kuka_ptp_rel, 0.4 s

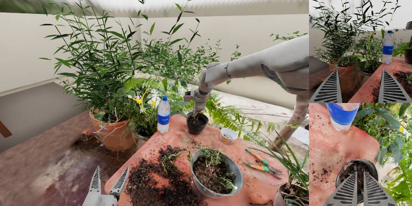R joints 54 -21 -140 -58 58 -27 37, 734 -245 154, 35 -2 -94, 92 -20 34, 14. L joints 112 1 3 -121 3 -23 3, 357 209 137, 99 0 -14, 0 -100 0, 119. Base. Camera 49 24 685, 84 0 -54, 0 -100 0

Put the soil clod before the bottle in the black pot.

R: PTP_REL {A1 -0.36, A2 -0.06, A3 -0.12, A4 0.49, A5 0.00, A6 0.39, A7 0.00}
R: GRIP(11.9)
